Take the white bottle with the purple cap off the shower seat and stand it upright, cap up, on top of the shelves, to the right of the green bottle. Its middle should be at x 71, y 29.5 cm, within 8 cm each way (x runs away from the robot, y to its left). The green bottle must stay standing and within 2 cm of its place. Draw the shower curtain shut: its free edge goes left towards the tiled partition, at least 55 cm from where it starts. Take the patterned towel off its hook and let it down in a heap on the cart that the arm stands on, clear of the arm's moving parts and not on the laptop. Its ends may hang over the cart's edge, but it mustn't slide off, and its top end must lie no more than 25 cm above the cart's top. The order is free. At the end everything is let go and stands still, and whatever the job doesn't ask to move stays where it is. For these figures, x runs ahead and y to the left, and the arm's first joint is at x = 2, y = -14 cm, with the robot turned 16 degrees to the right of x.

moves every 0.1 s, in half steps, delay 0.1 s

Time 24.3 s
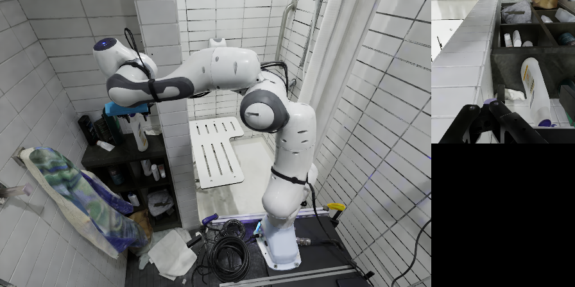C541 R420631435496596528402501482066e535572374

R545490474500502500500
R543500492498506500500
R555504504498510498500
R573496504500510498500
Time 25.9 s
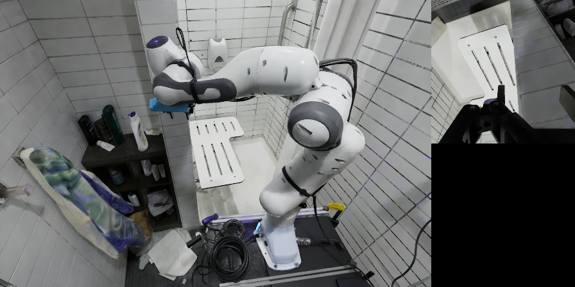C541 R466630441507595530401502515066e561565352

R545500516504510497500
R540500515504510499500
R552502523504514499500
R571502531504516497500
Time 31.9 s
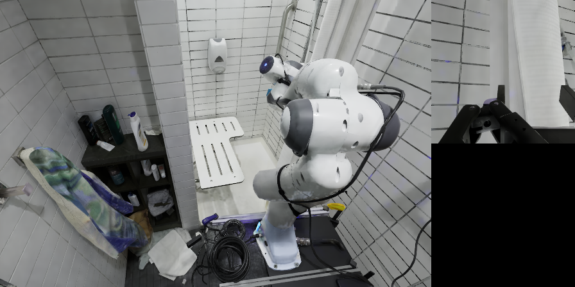C541 R610622486570555546445500584066e562567339

R501496504
R501496504
hold
hold
hold
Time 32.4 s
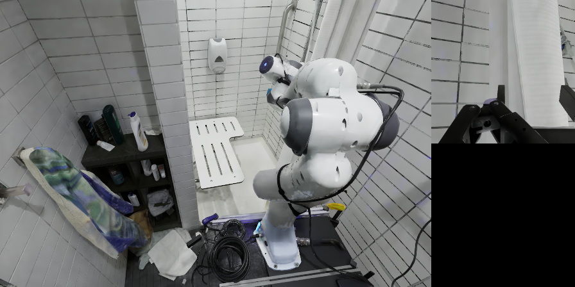C541 R610621487570554546445500584066e562567341

hold
R511508507
R522516515
R538528527
R547532534
R543528530
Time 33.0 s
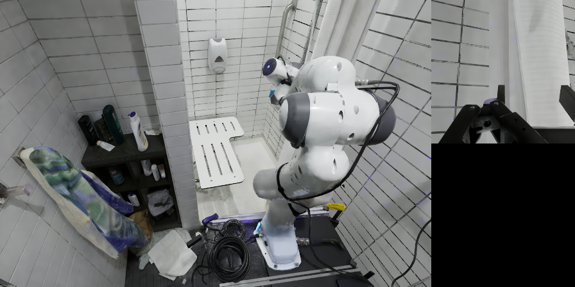C541 R617627491570554546445500584066e562566346

R534524526
R527518520
R525518517
R522516515
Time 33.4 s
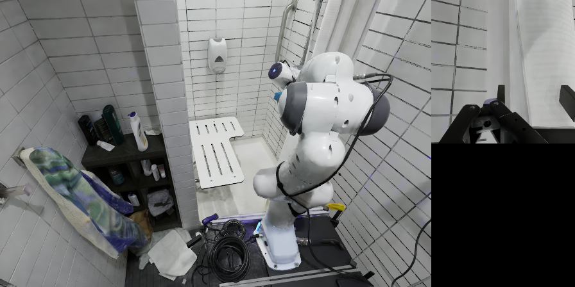C541 R623631496570554546445500584066e564565353

R516512512
R514508510
R511506509
R511506509
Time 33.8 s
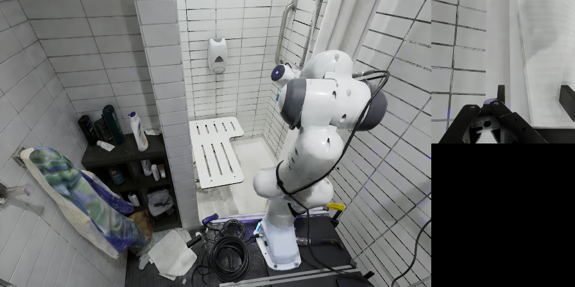C541 R626634498570554546445500584066e565565357

R509508507
R509508509
R507504507
R505500503500500500460
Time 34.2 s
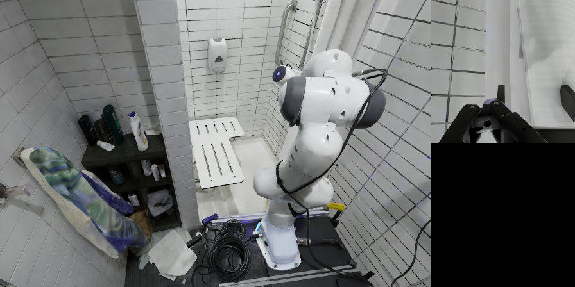C541 R628635499570554546445500584066e565565359

R502498500500500500460
R500500500500500500460
R500500500500500500460
R500500500500500500460
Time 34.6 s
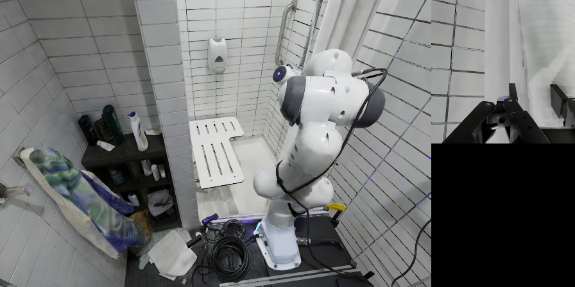C541 R628635499570554546445500584033e565565359

R500500500500500500467
R500500500500500500477
R500500500500500500487
R498500500500498500494
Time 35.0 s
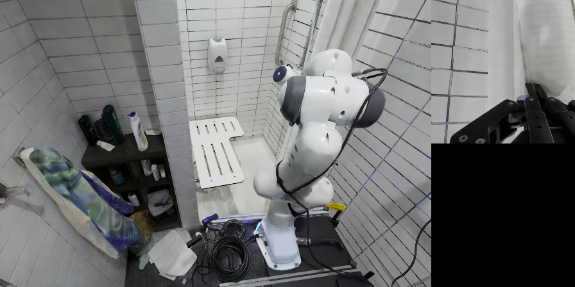C541 R628635499570554546445500584006e565565359

R500498500500500500494
R500498500500500500495
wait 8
R479500495500498500495
R458500488500496500495
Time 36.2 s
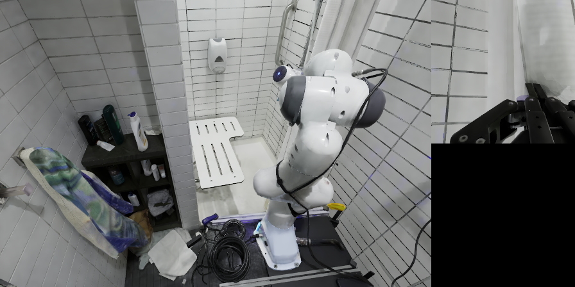C541 R627635499570554546445500583005e565565358

R435500481500494500495
R430498477
R431498479500496500495
R456498488
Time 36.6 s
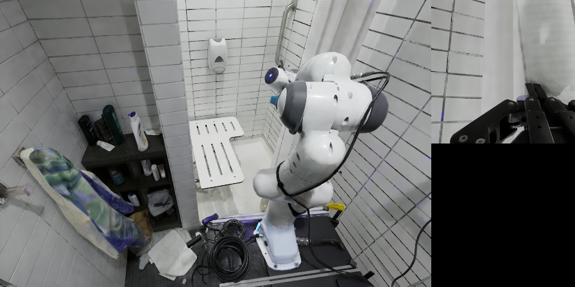C541 R613635495568555548442501581005e563565352

R458498488500496500495
R449498485500494500495
R425500480502492500495
R455498482
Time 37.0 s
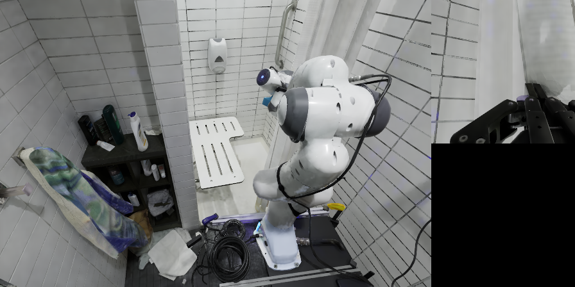C541 R601635492566555552438500578005e562566347

R462498485500498500495
R450500487500496500495
R425500480
R453500484500498500495
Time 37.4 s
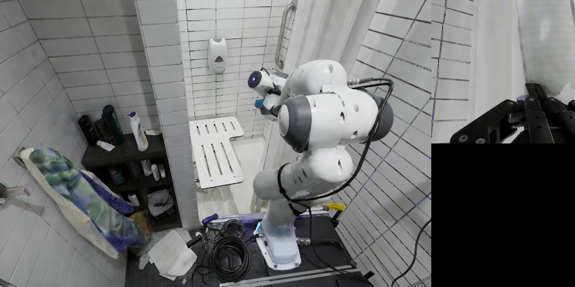C541 R590635489564555554436500577005e561567342

R460500487500498500495
R450500487500494500495
R425500480500492500495
R455500482
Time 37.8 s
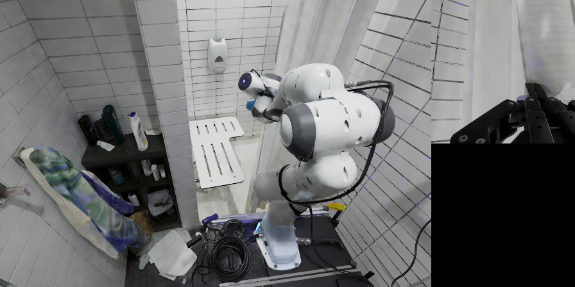C541 R579635486562555556433500574005e561568338

R462500487502498500495
R450500487502496500495
R425500480502494500495
R455500482
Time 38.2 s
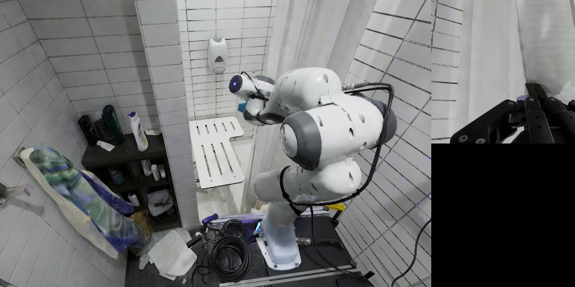C541 R568635483560555558431500572005e561568335

R462500487500498500495
R450500487500496500495
R425500480500494500495
R454500486
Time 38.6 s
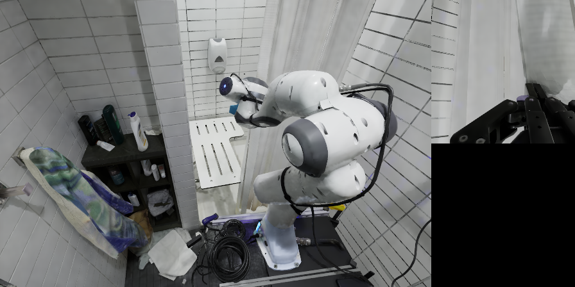C541 R556635480558555560428500570005e561569333

R462500489500498500495
R450500489500496500495
R425500482500494500495
R454500488
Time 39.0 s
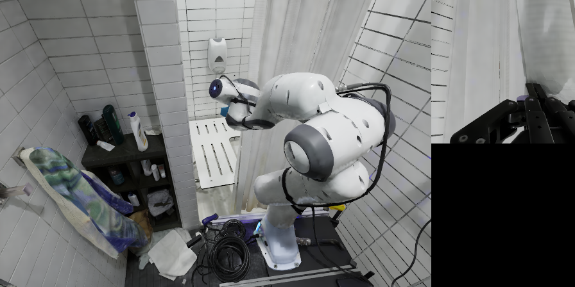C541 R545635476556555562426500567005e561569332

R460500491502498500495
R450500489502496500495
R425500482502494500495
R456500488
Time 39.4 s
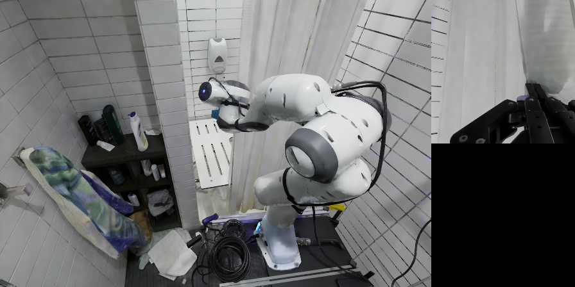C541 R534635473554555564423500564005e560569333

R461500493500498498495
R448502491
R425500482500494500495
R454500486
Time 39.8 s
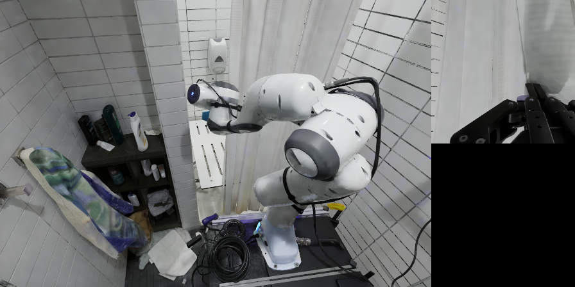C541 R523635470552555565422501562005e559569334

R462502491
R448502489502498500495
R425502482500494500495
R454502488
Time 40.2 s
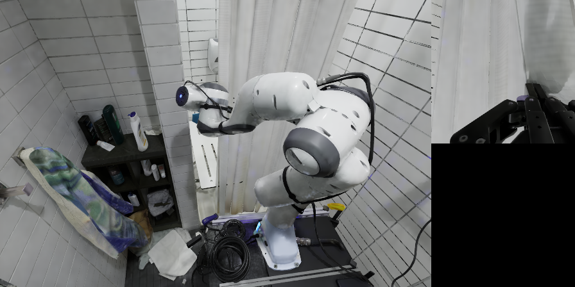C541 R511635467550555567419500559005e558568337

R462502491500498500495
R446502491
R429502486502496500495
R454502490
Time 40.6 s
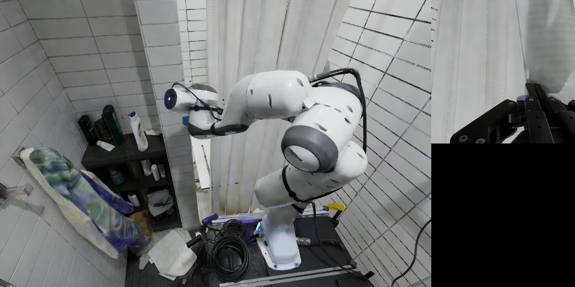C541 R501635464548555569418500557005e556567340

R469502494500498500495
R471502494500498500495
R465502493
R473502496500498500495
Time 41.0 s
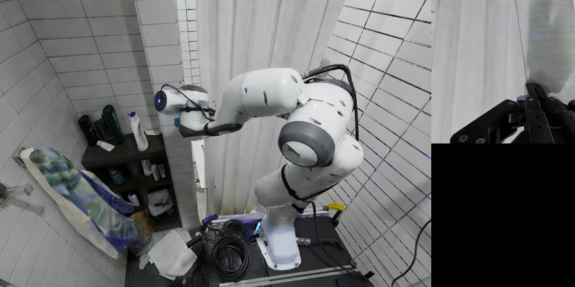C541 R494635462547555569417500556005e554567343

R480502499
R482502499
R484502500
R486502500502498500495
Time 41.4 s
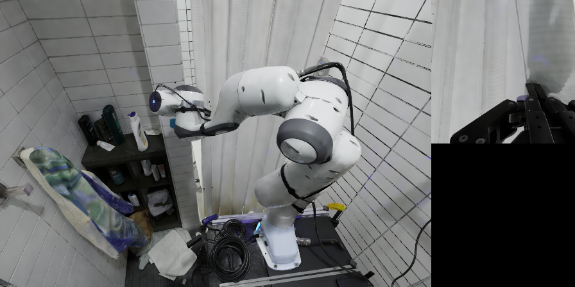C541 R490635461546555570416501555005e553567345

R486502502
R486502500
R490502501
R496502503
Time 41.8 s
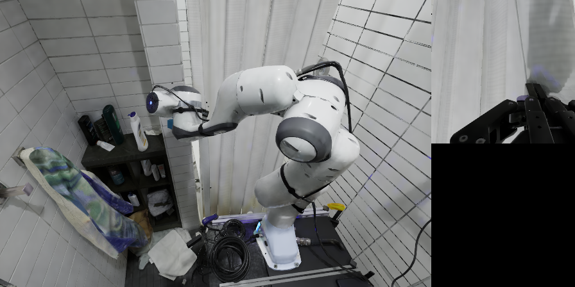C541 R488635461545555570416500554005e553567346

R501502504
R501502504
R501502504
R501502504
R501502504
hold
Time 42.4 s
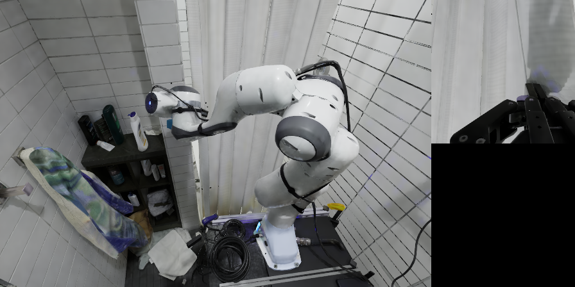C541 R488635461545554571416500554005e552567347

hold
hold
hold
R500502500500500500521
R500502500500500500521
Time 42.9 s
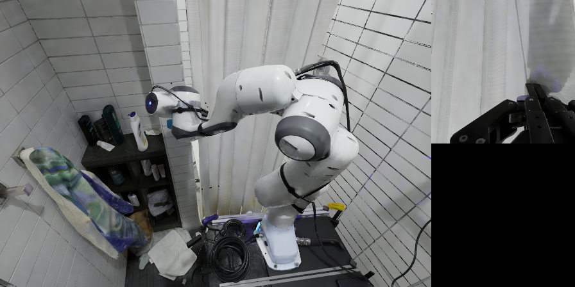C541 R488635461546554571416500554006e552567347

R500502500500500500520
R500500500500500500510
hold
hold
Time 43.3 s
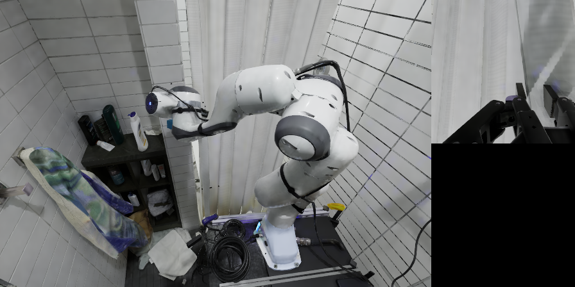C541 R488635461546554571416500554027e552567347

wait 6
R490486483
R479474467
R465466450496494499500
R457470449494486499500
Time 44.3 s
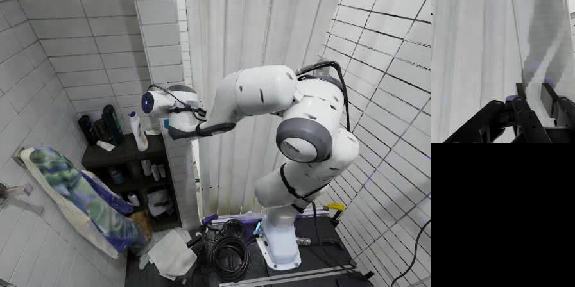C541 R483631456544555571415501552027e553567345

R458474457494484499500
R453482464492476499506
R448490471488468498506
R448496477486464498514
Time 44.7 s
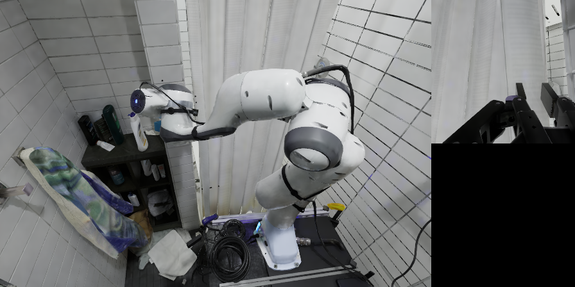C541 R472627448531559575407504536032e555567341

R453500478488466498509
R451500481488466498514
R451500481488464498506
R451500481486464498510
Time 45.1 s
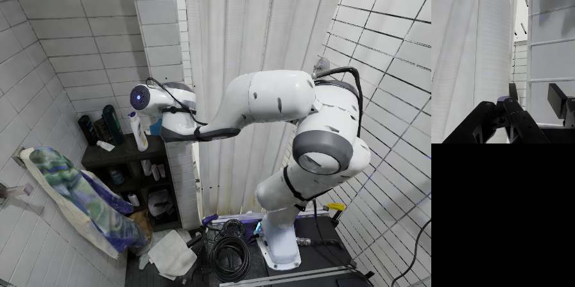C541 R461626444513565575401509510047e559567339

R453502478486464498505
R451500479486466498510
R451500481486466500505
R449502479488464498510
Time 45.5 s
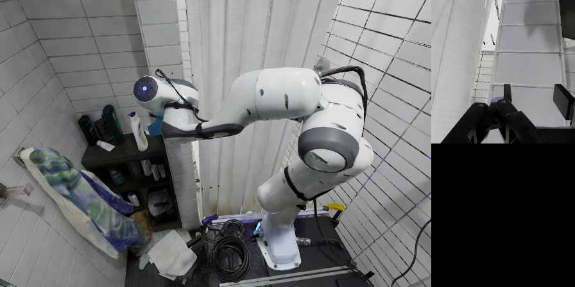C541 R450626439495572569402510483058e561567341

R447500479488464498505
R446500475488464500512
R446498475488464500507
R448500475488464500512
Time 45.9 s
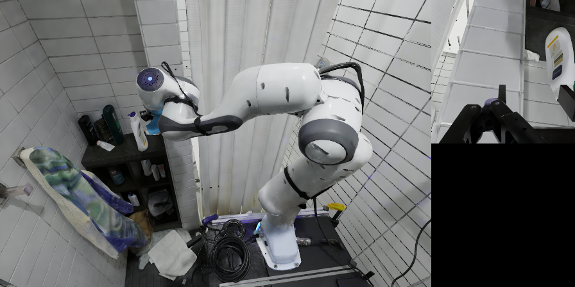C541 R439626434478577560410508457070e561566345

R446502471488462500506
R444500471490462501511
R443500469492462503507
R443500466492462503510
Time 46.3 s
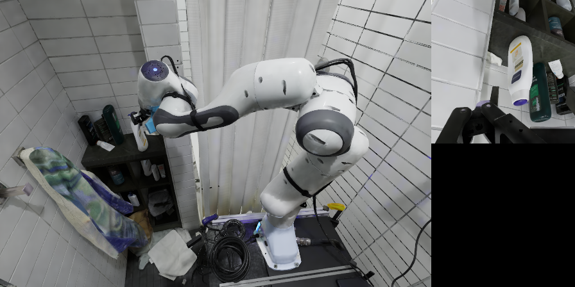C541 R427626428463580547425504434083e560565350

R443500466493462505505
R442500464493464507500
R442500460495464507500
R442500458497462508500
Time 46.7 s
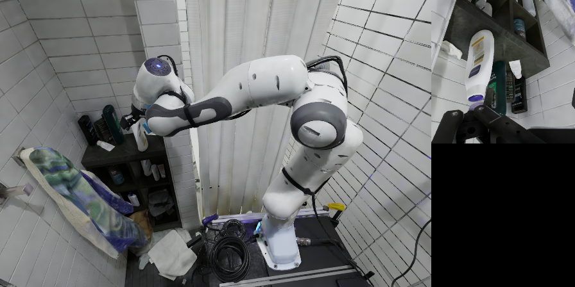C541 R415626420449580532446499416088e558565355

R440498458497464510500
R464500475499478506500
R466500470499480506500
R456498460501472510500
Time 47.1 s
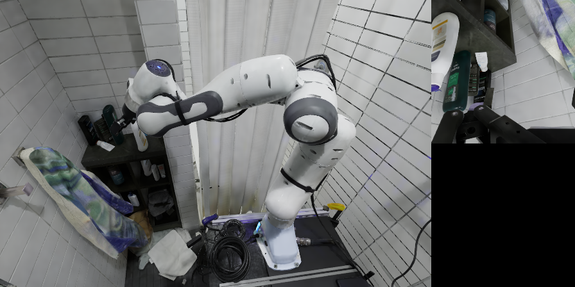C541 R407625413440577521463497407088e554565358

R461502465499478510500
R462504471500480512500
R458496461504474514500
R462498459502478512500
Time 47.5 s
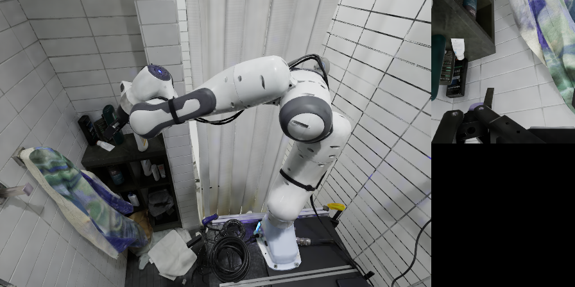C541 R398625404430571510481495402088e551566360

R461502467502480512500
R456500462502474516500
R460498461500478514500
R464500471502482512500
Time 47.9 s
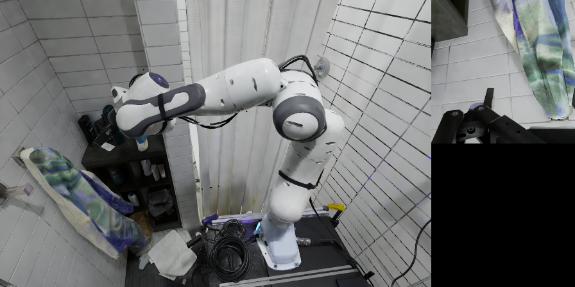C541 R389625396423564499497495400088e547567362

R465498468504480512500
R460500459502478514500
R477502481501488508500
R484498488501492506500
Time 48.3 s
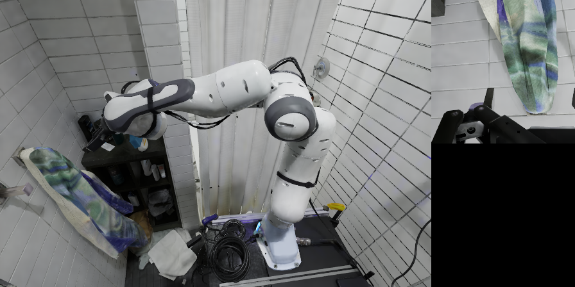C541 R383625391419558491509497400088e542568363

R483496480501490506500
R479500479501488506500
R482502486501490504500
R486500488501492504500
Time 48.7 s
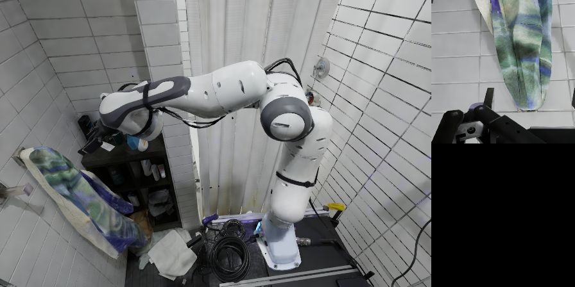C541 R380625388418556486516499401088e540568363

R488498488501494504500
R488500488501494504500
R488502489501494504500
R491500491499494504500
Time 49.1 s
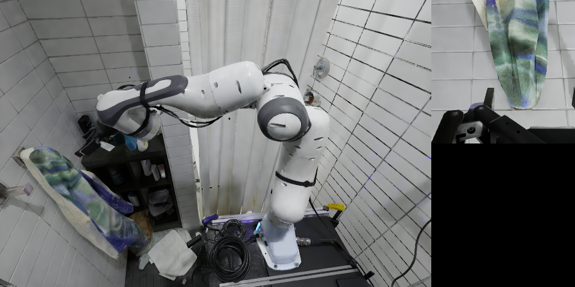C541 R378625385417554483520500402088e539569364

R493500495
hold
hold
hold
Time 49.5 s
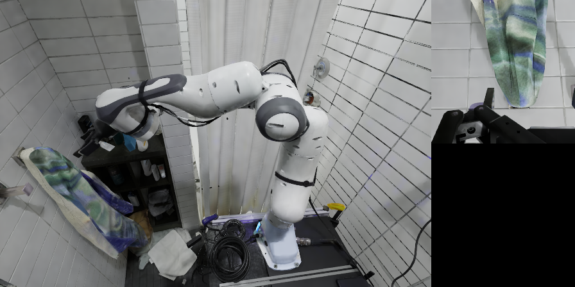C541 R378625385417553482521500402088e537570364

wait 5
R485506496
R471510492
R448518487
R437522484
R439520484
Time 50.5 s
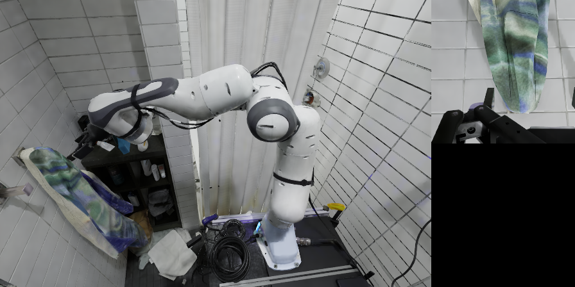C541 R369628382417553481522499402088e530572366

R442520486
R440520486
R445518485
R454522490
